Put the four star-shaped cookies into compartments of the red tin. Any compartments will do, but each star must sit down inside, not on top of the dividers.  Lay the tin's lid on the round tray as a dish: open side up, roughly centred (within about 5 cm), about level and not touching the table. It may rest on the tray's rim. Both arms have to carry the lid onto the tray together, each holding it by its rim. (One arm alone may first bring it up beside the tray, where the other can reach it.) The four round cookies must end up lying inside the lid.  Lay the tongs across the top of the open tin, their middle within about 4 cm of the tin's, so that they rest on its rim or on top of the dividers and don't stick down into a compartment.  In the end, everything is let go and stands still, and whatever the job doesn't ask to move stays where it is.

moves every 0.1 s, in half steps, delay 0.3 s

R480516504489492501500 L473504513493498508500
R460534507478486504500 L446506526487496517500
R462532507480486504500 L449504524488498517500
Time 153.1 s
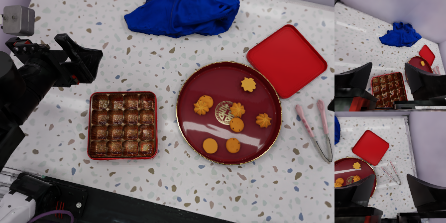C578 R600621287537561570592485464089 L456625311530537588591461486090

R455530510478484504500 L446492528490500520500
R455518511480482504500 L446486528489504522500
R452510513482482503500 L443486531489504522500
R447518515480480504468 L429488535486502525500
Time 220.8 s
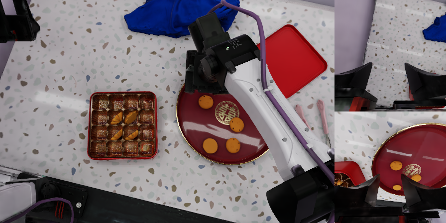C578 R527666303498597523600502497059 L416630329500571570600500500090

R516528482491504495500
R514522488493504496500
R513518491495504496500
R515520492495504496500
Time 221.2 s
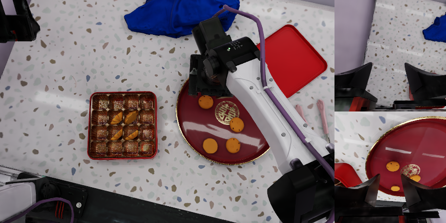C578 R529671301500598518600501496059 L416630329500571570600500500090

R516520490493504496500
R514514489493504496500
R514510489493504496500
R512506487495504496500
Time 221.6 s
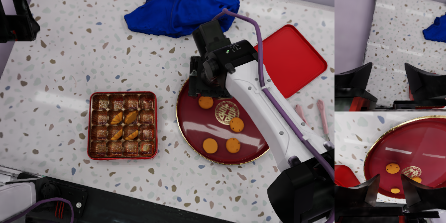C578 R529673301500598519600501495059 L416630329500571570600500500090

R513504485495504496500
R513502485493504496500
R512496487495504496500
R510494488495502496500
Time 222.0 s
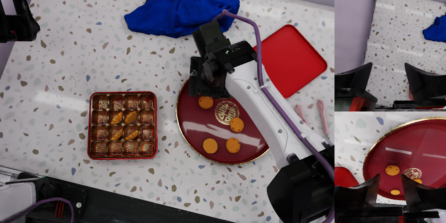C578 R529675301500598519600501495059 L416630329500571570600500500090

R509494490495502496500
R507494490
R506494495
R502494501
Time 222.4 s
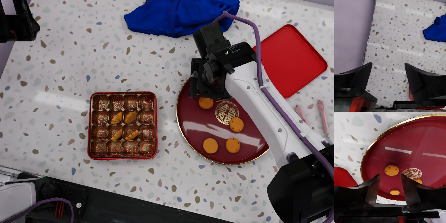C578 R530675300501599517600500495059 L416630329500571570600500500090

R501494504
R500494506
R500494508
R500496506
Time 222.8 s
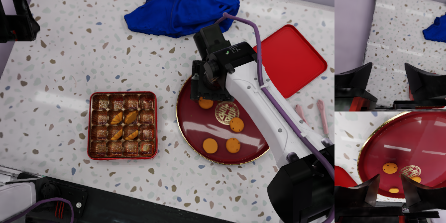C578 R531675299502599514600499494059 L416630329500571570600500500090

R500496506
hold
hold
hold
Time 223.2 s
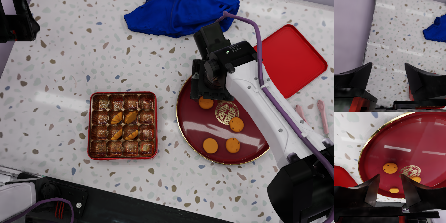C578 R531674299502599515600499494059 L416630329500571570600500500090

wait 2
R498518501
R498534501
R498544501
R498556499
R500556494
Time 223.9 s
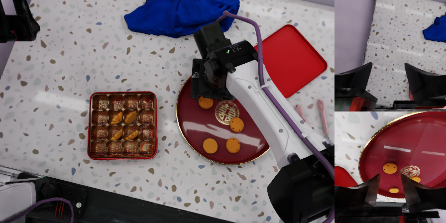C578 R531674300502599516600499494059 L416630329500571570600500500090

R500554494
R499544496
R499538496
R499532496
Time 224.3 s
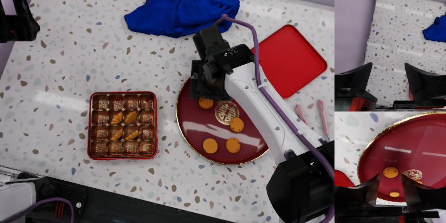C578 R531679300502599517600499494059 L416630329500571570600500500090

R500530492
R503530490496500499491
R501528490496500499491
R502528488496500499493
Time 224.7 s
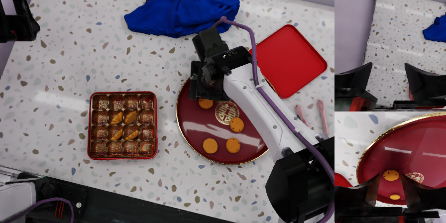C578 R530680301501598518600500494059 L416630329500571570600500500090

R503526490
R503526490
R503522490
R503522490496500499480
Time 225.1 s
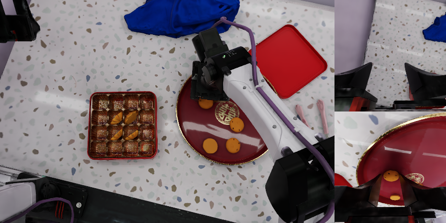C578 R530681301501598518600500494050 L416630329500571570600500500090

R501522490496500499480
R501522490496500501486
R501520490496500501489
R501520490496500501489
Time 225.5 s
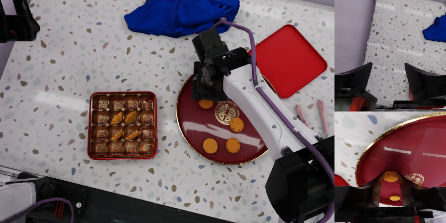C578 R531681301502598518600499494042 L416630329500571570600500500090

R501520490496500501489
R501492490
R503462490
R527430506498500499490
R551400526504500501490
R570402544510500501490
R581422543513498500490
R579440536513494498490
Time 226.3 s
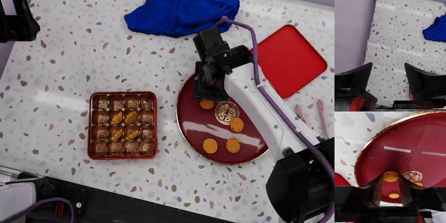C578 R533676302502598518600499492042 L416630329500571570600500500090

R548450521511490499490
R545448532517490499490
R549444544521490500490
R562442556527492502490
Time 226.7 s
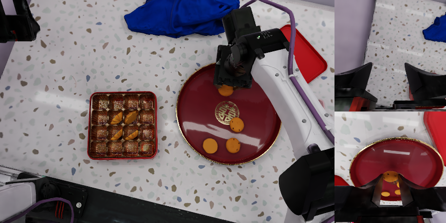C578 R546671309504598520599498489042 L416630329500571570600500500090

R548442554527492502490
R552446557529492502490
R551448561529490502490
R556448571533490502490
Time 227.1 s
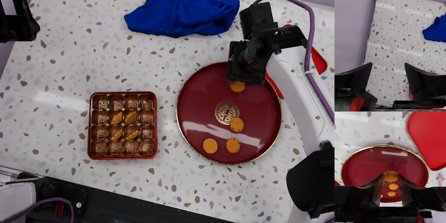C578 R556671313505597523599498489042 L416630329500571570600500500090

R538448560529490502490
R546454564529492502490
R547458566529490502490
R555464573530490503490
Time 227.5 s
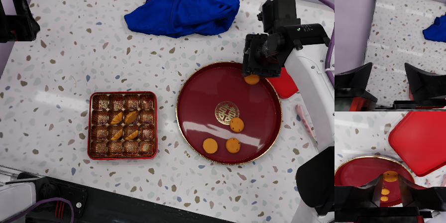C578 R566669319506595530599497489042 L416630329500571570600500500090

R538470562526490504490
R546482562524492503490
R547490564522490503490
R555492573527490502490
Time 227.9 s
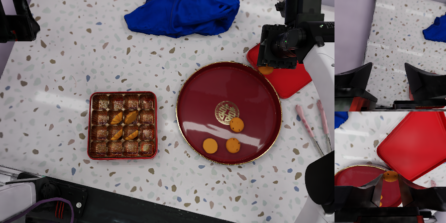C578 R575666325507592539599497489042 L416630329500571570600500500090

R537488563522488503490
R542492561520490502490
R535492563518490501490
R535496563518490501490
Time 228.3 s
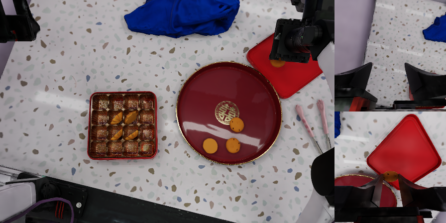C578 R584669330507590543599498488042 L416630329500571570600500500090

R529500555516488503490
R523496542514490502490
R514494538514490502490
R502494534514490502490
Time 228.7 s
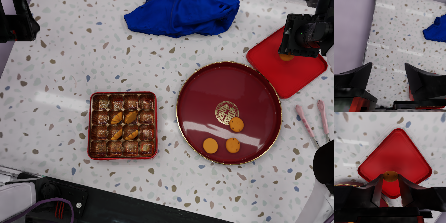C578 R591672336507588546599498489042 L416630329500571570600500500090

R494494534514490502490
R493498531514490502490
R494502527511492503490
R494506525510492503490
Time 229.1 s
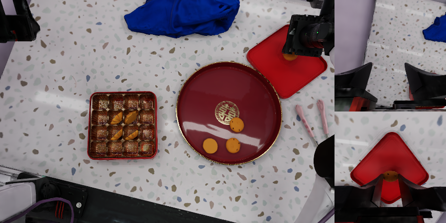C578 R594674338507588547599498490042 L416630329500571570600500500090

R496514520507492504490
R497512518505492504490
R495506515507492504490
R493498515508494502490
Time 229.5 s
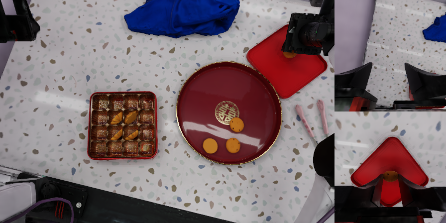C578 R594675339507587549599498490042 L416630329500571570600500500090

R493492517508494502490
R492494514508494502490
R492492514508492502490
R492494512506494502490
